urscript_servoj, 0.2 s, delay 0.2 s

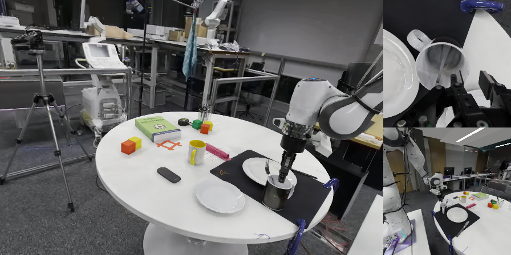R joints 11 0 9 -150 0 150 0, 407 150 143, 0 0 -100, -34 94 0, 28. Camera 172 851 560, 66 -65 -38, -66 -74 11
servoj([0.1947, 0.0026, 0.1594, -2.6163, 0.0074, 2.6120, -0.0061])
rq_move(172)

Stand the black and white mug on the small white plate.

servoj([0.2069, 0.1558, 0.1445, -2.6051, -0.0460, 2.7508, 0.0396])
